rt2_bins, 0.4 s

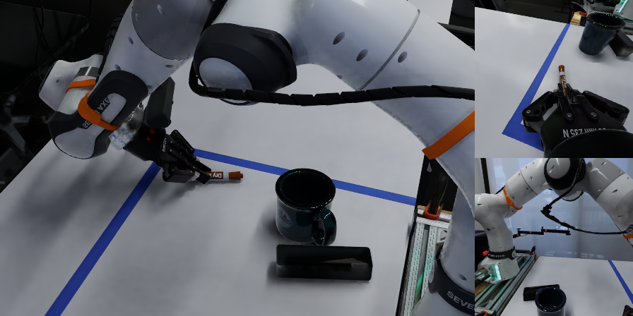R 488 -241 15, -71 -26 -66, -34 94 -1, 17. Camera 134 629 828, 24 -73 -64, -95 -31 0

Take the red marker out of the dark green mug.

0 128 128 128 128 128 128 255
